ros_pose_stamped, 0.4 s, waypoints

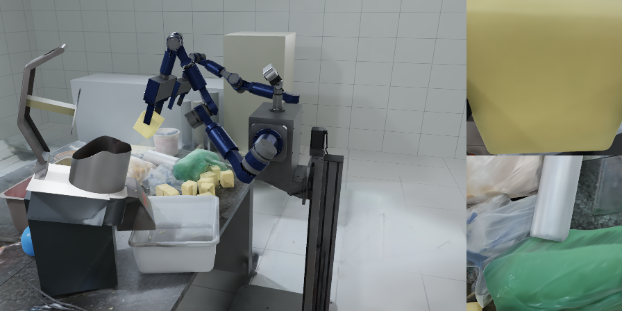R 743 -487 443, 42 -7 -90, -17 -99 0, 86. L 497 279 575, 35 1 -94, -1 -100 -1, 62. Base. Head 13 37. Camera -232 1670 985, 26 -90 -34, -96 -28 0
right_pose: {position: {x: 0.7432, y: -0.4870, z: 0.4428}, orientation: {x: 0.972, y: -0.084, z: 0.220, w: 0.017}}
right_gripper: {position: 0.0860}
left_pose: {position: {x: 0.4967, y: 0.2790, z: 0.5753}, orientation: {x: -0.984, y: 0.008, z: -0.180, w: 0.005}}
left_gripper: {position: 0.0624}
base: {forward: 0.0000, left: 0.0000, turn_left: 0.000}
head: {pan: 0.225, tilt: 0.645}

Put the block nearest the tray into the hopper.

right_pose: {position: {x: 0.7429, y: -0.4900, z: 0.4425}, orientation: {x: 0.972, y: -0.086, z: 0.220, w: 0.020}}
left_pose: {position: {x: 0.5578, y: 0.4227, z: 0.6038}, orientation: {x: -0.970, y: -0.194, z: -0.128, w: 0.074}}
left_gripper: {position: 0.0557}
head: {pan: 0.224, tilt: 0.643}
